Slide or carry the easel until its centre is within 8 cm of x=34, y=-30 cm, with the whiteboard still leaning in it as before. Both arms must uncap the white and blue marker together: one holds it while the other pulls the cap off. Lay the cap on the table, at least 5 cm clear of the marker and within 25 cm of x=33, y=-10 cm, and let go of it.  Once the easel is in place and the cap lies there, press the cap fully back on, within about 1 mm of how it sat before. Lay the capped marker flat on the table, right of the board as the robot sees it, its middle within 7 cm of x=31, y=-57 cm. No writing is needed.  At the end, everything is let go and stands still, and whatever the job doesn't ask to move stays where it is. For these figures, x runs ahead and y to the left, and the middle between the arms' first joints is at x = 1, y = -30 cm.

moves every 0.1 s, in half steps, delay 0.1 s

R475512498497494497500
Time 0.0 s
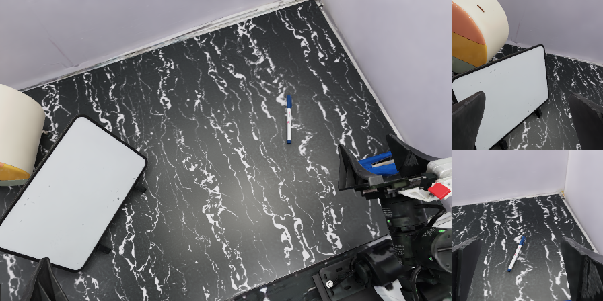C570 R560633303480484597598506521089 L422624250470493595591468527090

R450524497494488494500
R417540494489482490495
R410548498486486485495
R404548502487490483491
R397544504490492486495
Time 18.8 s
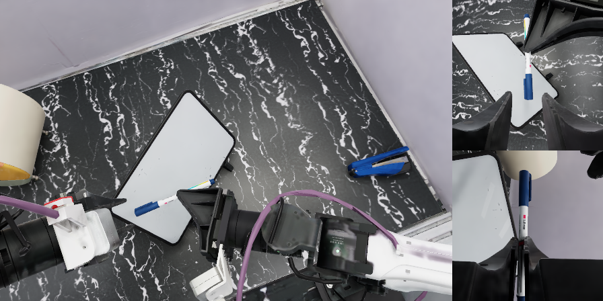C570 R477632277403517517487403521009 L463617269576549542535523409032

R496480499501500509492
R497490501
hold
hold
hold
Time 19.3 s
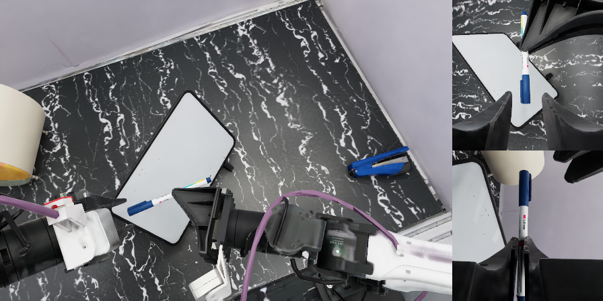C570 R476630276402513516490403520009 L463617269576549542535523409032

R502504501
R502504501
R502504501
R502504501
R502504501
R502504501
R502504501
R502504501 L506520508499498502500
R502504501 L514536515499496502500
R502504501 L513550522501494503500
R502504501 L511546527504492501500
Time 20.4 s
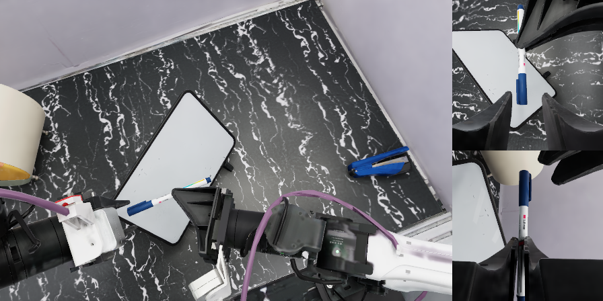C570 R476630276402513516490403520009 L464625269575552540535519408032

R502504501 L503530529508492501500
R502504501 L499518527511494500500
L498504523511496500500
L500494517511496500500
L500486513509496499500
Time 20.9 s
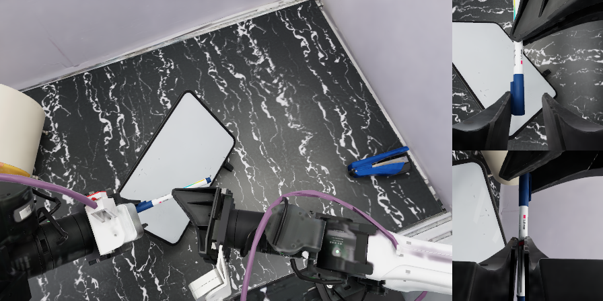C570 R476630276402513516490403520009 L465631271575552541536520409032

L499486510509496499500
L499488508506498500500
L499490508
L500492506
L500492506
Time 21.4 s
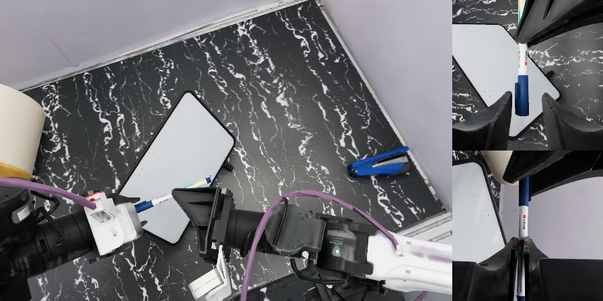C570 R476630276402513516490403521009 L464630272574551543537523410032

L501494504
L501494503
L502494501
L502496501
L500496500
L500496500
L500496500
L500496500
L500496500
hold
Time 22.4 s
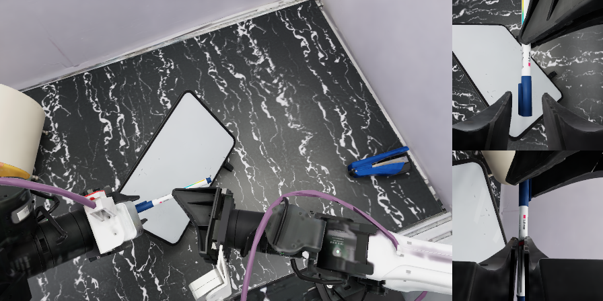C570 R476630276402513516490403521009 L464629272574551544537523410032

hold
hold
hold
L500500500500500500483
L500502500500500500483
L500502500500500500472
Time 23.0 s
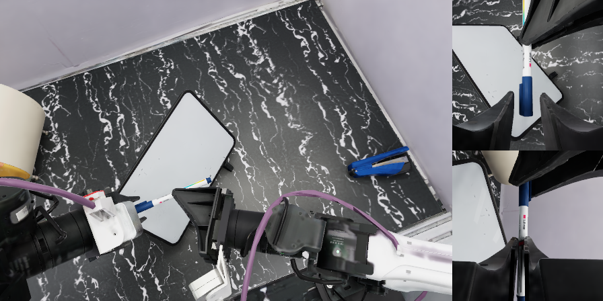C570 R476630276402513516490403521009 L464629272574551544538524410016

L500502500500500500484
L500502500500500500491
L500502500500500500491
R506502506 L492504497498498499491
R514504514501504498492 L484506497497496501491
R519504517501506498492 L479508495497496503491
R522506521501508498492 L477510492496496505491
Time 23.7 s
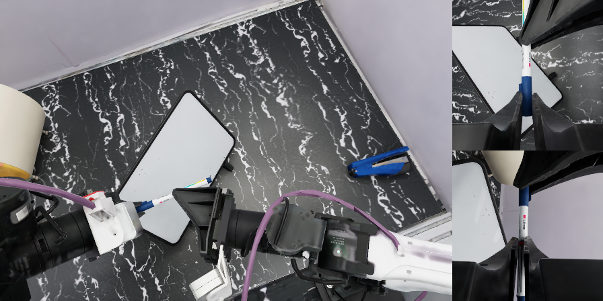C570 R477630276402513516490403521009 L465629272575550544537523410010

R523508525501510496492 L471512492496494505491
R525510530501512496492 L465516492495490507491
R528510535501516496492 L460518492493488508491
R530512540502518494492 L457520491492488510491
R533514546502520494492 L453522490492486512491
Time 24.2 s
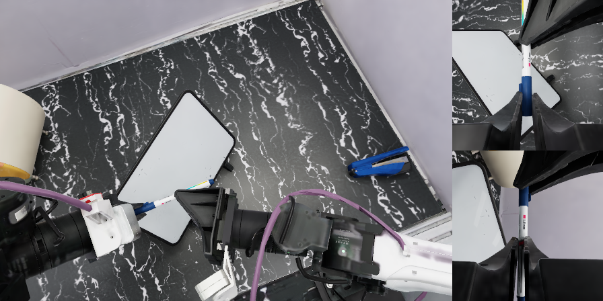C570 R478629275402512513490403521009 L465628272577548542535523409010

R535516551502524494492 L448526490491484514491
R535518551502524494492 L437526486491482514491
R528516546502522494492 L430524482491484514491
R514512526502514494492 L457522478490494509491
R505512515502508494492 L479520482492500506491
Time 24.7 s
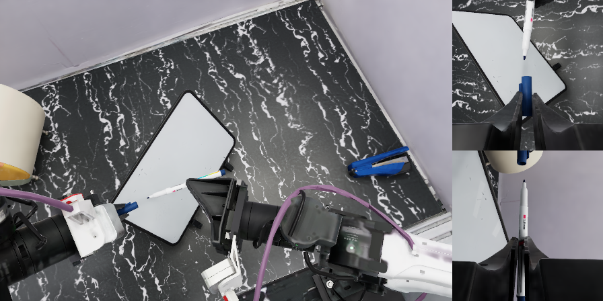C570 R482630281403513522491403521009 L456630271570553548542524412010

R503512510501504496492 L493514485492502504491
R501510509 L495510490495502502491
R500508506 L494510492
R501508504 L494508494
R499506502 L496506494
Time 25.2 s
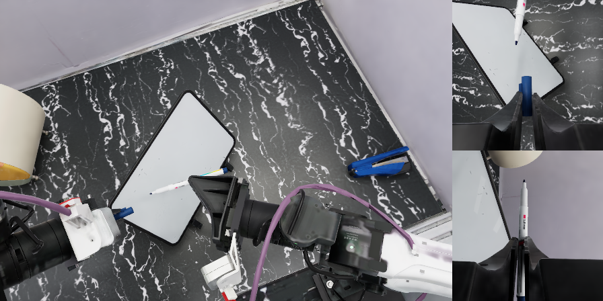C570 R482631282404514523491403522009 L456631270570555546541523412010

R497504501 L497504497
hold
hold
hold
R500496500
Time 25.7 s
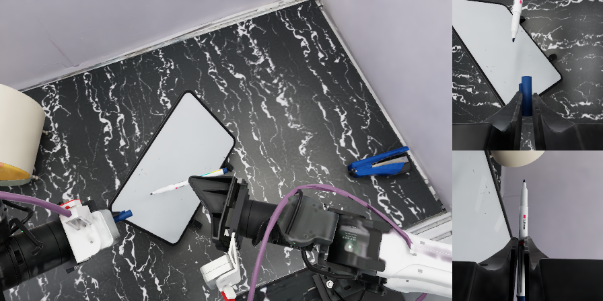C570 R482632282404515524490403521009 L456631269570555546541522411010

R500496500
R500496500
R500496500
R500496500
R500496500
R499496497 L477504500499494497491
R499496497 L452506498498488495491
R499496497 L411514494494476492491
L388520486492472487491
L378546480490468481491
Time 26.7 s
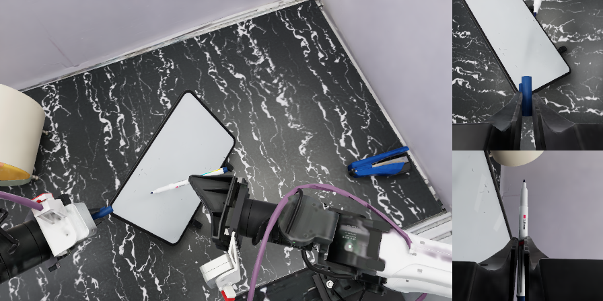C570 R482632282404515524490403521009 L442631271563555555553521418010

L378572478488468479491
L407616482487470476491
L429644490487472476491
L463660502494476481491
L475658517501476485491
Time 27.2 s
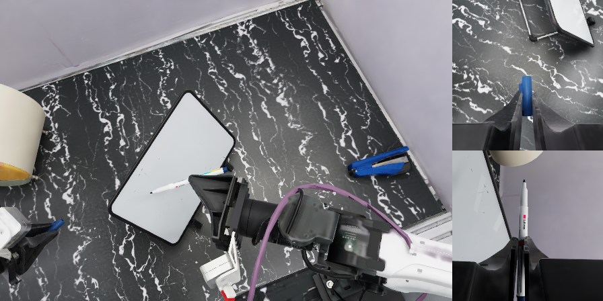C570 R482631282404515524490403521009 L421653267554555564574505433010

L484656528506474489491
L484650534509472493491
L480638538510472495491
L480630539508472496491
L479600535508478501491
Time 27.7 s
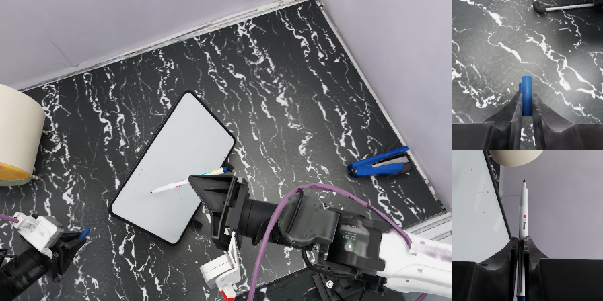C570 R482631282404515524490403521009 L420685268549553569583495445010

L483574530511484504491
L487544525513492507491
L492532516510496508491
L499522508507498505491
L504516501
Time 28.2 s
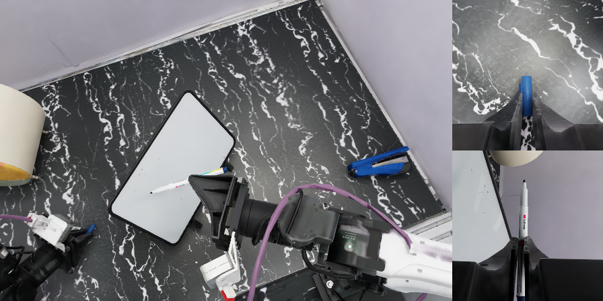C570 R482631282404515524490403521009 L417695272544551574587499450010

L508514496500498500520
L509514493498498499520
L512492491496498499529
L512470489496498499513
L512450489496498499517
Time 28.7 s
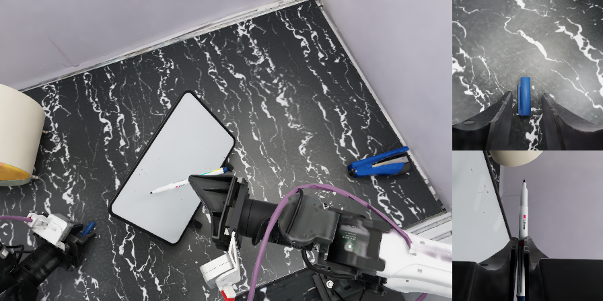C570 R482631282404515524490403521009 L417693272543550575587500451041

L510434491498500499510
L506450496496500499507
L508474494494500498500
L510496491491500495500
L510502491493500495500
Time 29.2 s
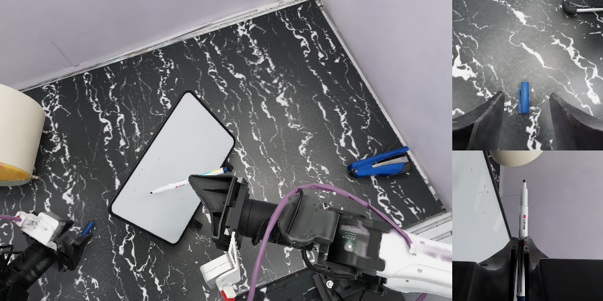C570 R482631282404515524490403521009 L417686272542550576587501451049

L508500494
L505498498
L505496498
L504496499
L502494501
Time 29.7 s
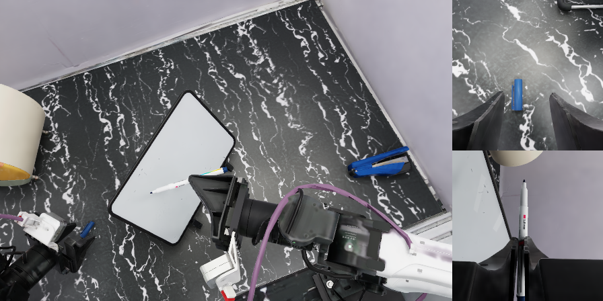C570 R482631282404515524490403521009 L418687271543551575587498451049

L499494502
L497496501
hold
hold
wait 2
L491520507500500500487
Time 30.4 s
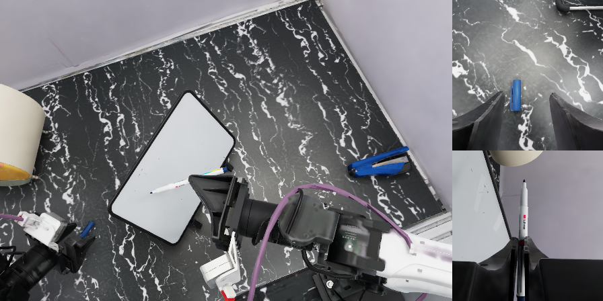C570 R482631282404515524490403521009 L418686271543551575587499451048

L485540514500500500487
L485558514499500502487
L486564514
L490550509505502504500
L494542504507502505500
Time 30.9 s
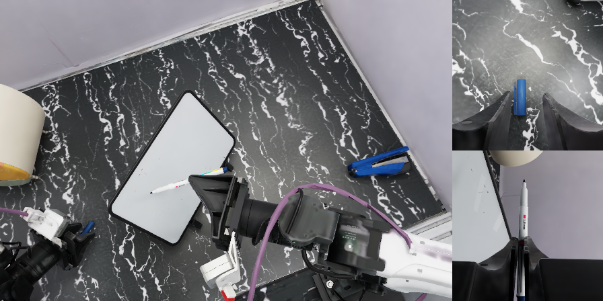C570 R482631282404515524490403521009 L416693274544552574587497451034

L499532497505502504500
L502522494
L503516492
L503516491
L506518489
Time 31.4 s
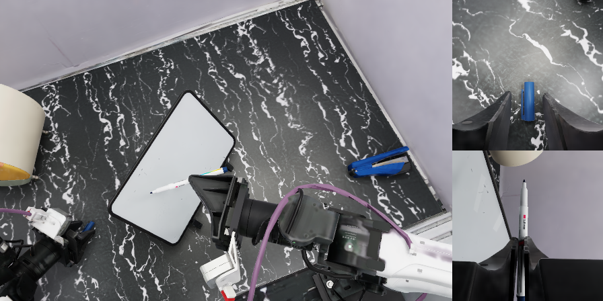C570 R482631282404515524490403521009 L415695275543551575587499451034

L507518487
L506518489
L503512492
L501506498
L502506494
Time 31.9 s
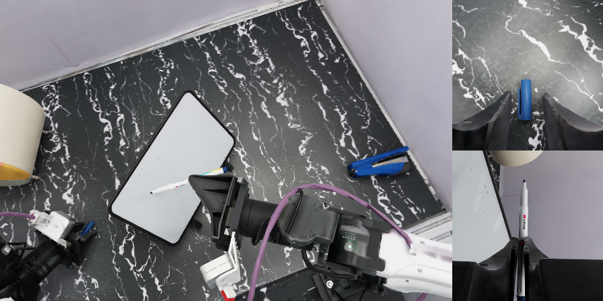C570 R482631282404515524490403521009 L416696274543550575587500450034

L502506494
L502506494
L502506494
L502506494
L502506494
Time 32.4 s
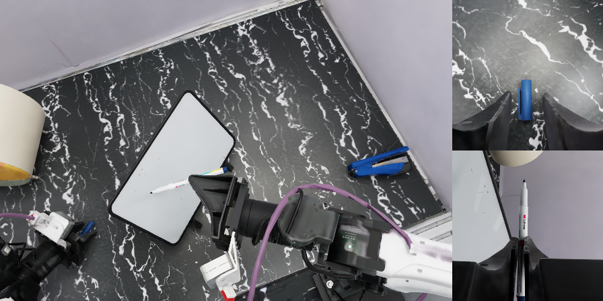C570 R482631282404515524490403521009 L416696274543550575586501450034

L502506494
L502506494
L502504494
L501504496496498499480
L501502496496498499480
L499502496496498499472
L499504497496498501485
L499504497496498501490
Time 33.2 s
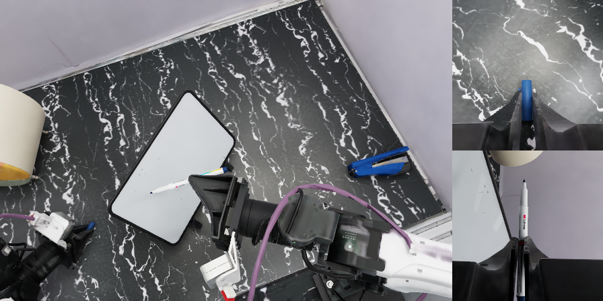C570 R482631282404515524490403521009 L416696274544549575586500449011

L499504497496498501490
L499482497496498501490
L499458497
L504412495499504502490
L507370498505512504490
L513324507516526508490
L524306504521536507490
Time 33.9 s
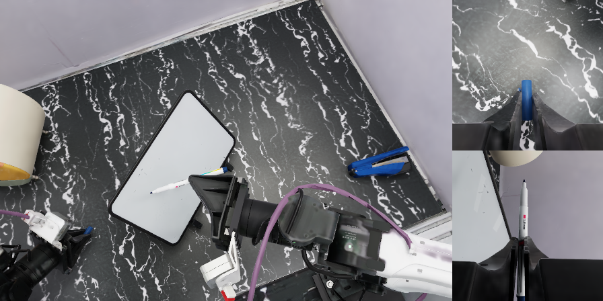C570 R482631282404515524490403521009 L416685272544553572586500448011

L539308491520544505490
L554314479517548500490
L566316475518552498490
L577314474518554498490
L610334482520560498490
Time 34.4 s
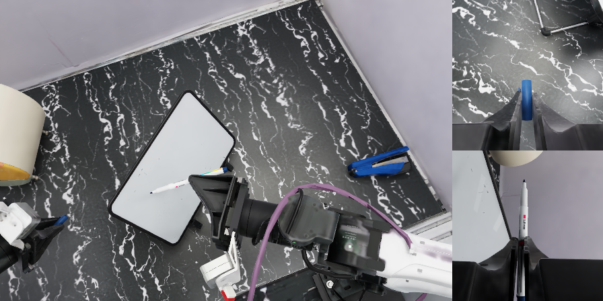C570 R482631282404515524490403521009 L420649271556552564569513429011

L640358488518564496490
L671400497518564496490
L676420507520558497490
L657438518520544497490
L632440530522528497490
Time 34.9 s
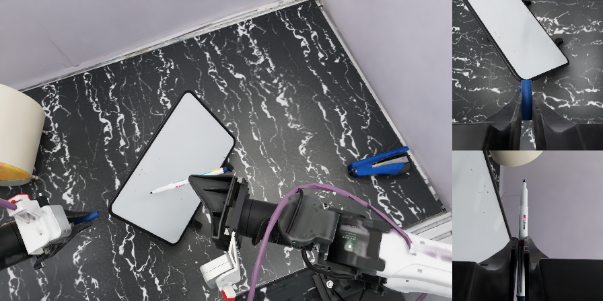C570 R482631282404515524490403521009 L450638270577552538536515408011

L590442538522512497490
L566444542523502495490
L535446538521496495490
L521450531519496494490
L513452524519498494490
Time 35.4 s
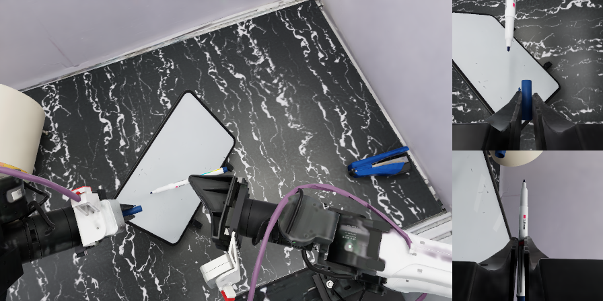C570 R482631282404515524490403521009 L459637273577552537533517407011

L512454519517500493490
L513454517519500494490
L514454515519502494490
L512456515519502494490
L509460510517502495490
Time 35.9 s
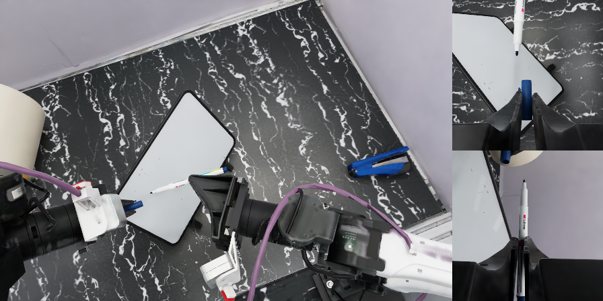C570 R482631282404515524490403521009 L459635275577550539534519408011

L507470505512502496490
L507482498506504496490
L506492496
L504500495
L501504496
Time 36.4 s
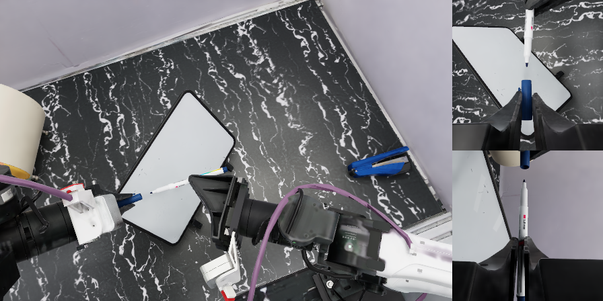C570 R482631282404515524490403521009 L460630276578546542534524409011

L501506498
L499508497
L498508499
L498508499
L498508499
L498508499
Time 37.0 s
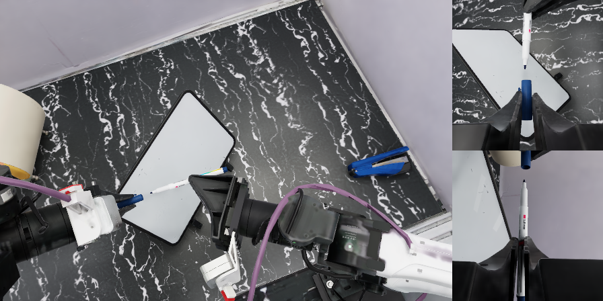C570 R482631282404515524490403521009 L460630275579546541534523409011

L498506499
L500504500
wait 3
L499502504501502503490
L500500506501504503490
L501500509501506504490
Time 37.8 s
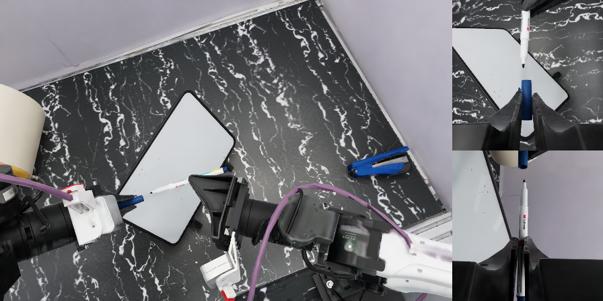C570 R482631282404515524490403521009 L460631276579547540533523408011

L504498508499508504490
L507496505499508502490
L511498500
L512498496
L512498496
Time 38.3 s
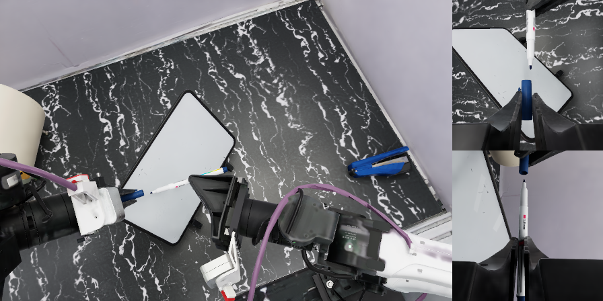C570 R482631282404515524490403521009 L461631277579548537529523407011

L511496498
L509496499
L509496499
L506496500
L504496499
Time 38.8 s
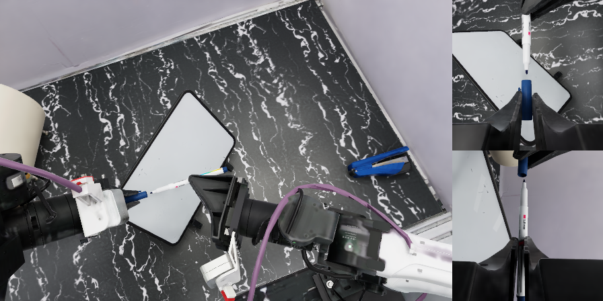C570 R482631282404515524490403521009 L462631277580548536528523407011

L504496501
L504496501
L504496501
hold
hold
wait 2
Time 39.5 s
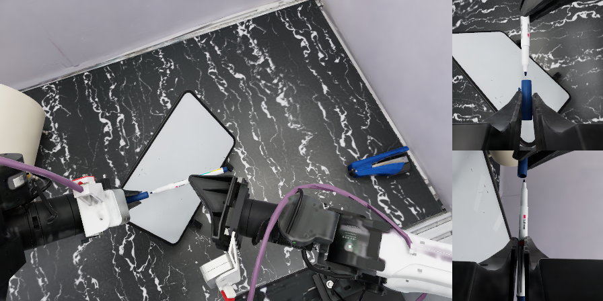C570 R482631282404515524490403521009 L462631277580548536528523407011

hold
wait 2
L502500501
L504498501
L509498503
L513500505
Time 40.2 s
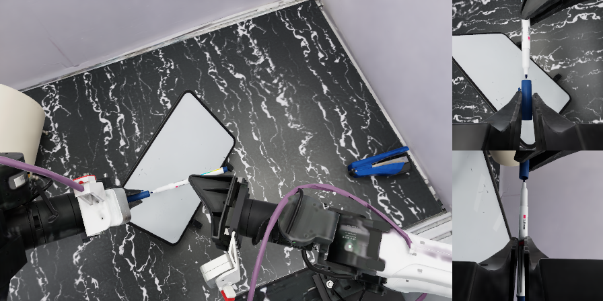C570 R482631282404515524490403521009 L464630278580548536528523407011

L523500508
L528502510
L534502512
R499504502 L536506513
R492506493499496497492 L536504511498500499490
